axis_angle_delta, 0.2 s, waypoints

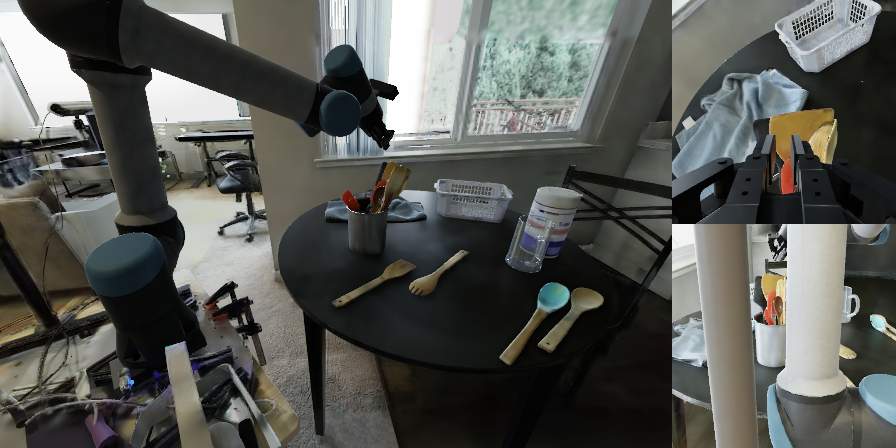R 671 -51 359, 70 12 -70, -5 -97 -22, 14. Camera 7 -570 509, 60 67 -45, 73 -68 -3

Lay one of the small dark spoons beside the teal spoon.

position: -2.4 3.1 -3.7; rotation: -0.51 0.18 -0.84 19.2; gripper: 1.9
